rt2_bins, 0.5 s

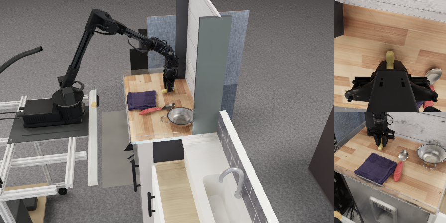R 358 101 23, 0 0 -100, 18 -98 0, 12. Camera 187 -945 770, 12 76 -63, 99 -16 0

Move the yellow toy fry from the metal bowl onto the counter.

0 128 128 128 128 128 128 118
